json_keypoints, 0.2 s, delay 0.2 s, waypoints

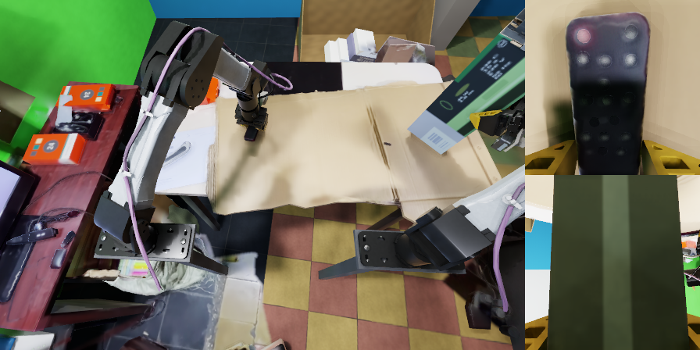R 356 -527 208, 61 62 -50, -71 71 1, 60. L 431 78 26, 14 -4 -99, -25 -97 0, 40. Camera -86 0 737, 42 5 -91, 4 -100 -4
{"right": {"points": [283.3, -601.4, 267.7, 384.5, -555.7, 207.2, 328.0, -499.3, 208.0]}, "left": {"points": [414.0, 82.4, 144.5, 423.2, 48.9, 25.9, 438.3, 106.7, 25.7]}}

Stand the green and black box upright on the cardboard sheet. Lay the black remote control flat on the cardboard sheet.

{"right": {"points": [284.7, -601.8, 262.9, 370.1, -541.2, 201.1, 342.4, -513.7, 202.1]}, "left": {"points": [412.6, 83.0, 144.3, 418.6, 29.7, 26.1, 442.9, 125.9, 25.5]}}
